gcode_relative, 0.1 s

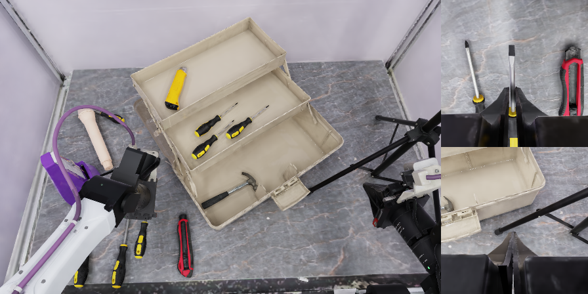R 229 -265 246, 92 22 -31, 23 -97 0, 0. L 239 225 92, 31 0 -95, -10 -99 -3, 5. Camera 28 37 842, 45 0 -89, -3 -100 -1

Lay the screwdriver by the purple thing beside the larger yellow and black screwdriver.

T2 G91 G1 X-3.0 Y0.8 Z-8.2 A0.0 B0.0 C0.0 S0.0
